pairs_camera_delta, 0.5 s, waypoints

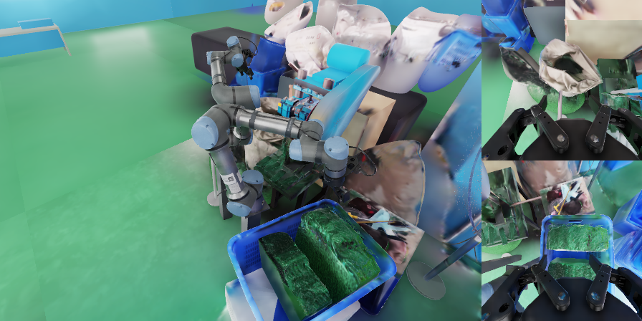R 393 142 996, 26 61 75, 44 61 -66, 88. L 47 -610 1712, 32 43 84, 70 49 -52, 87. Camera 1151, 0 -75 -66

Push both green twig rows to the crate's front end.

R: position x=-134 y=+143 z=-40 rotation rx=-3.4 ry=-5.4 rz=+6.7 | L: position x=-194 y=-46 z=+53 rotation rx=-0.1 ry=-18.2 rz=-16.1
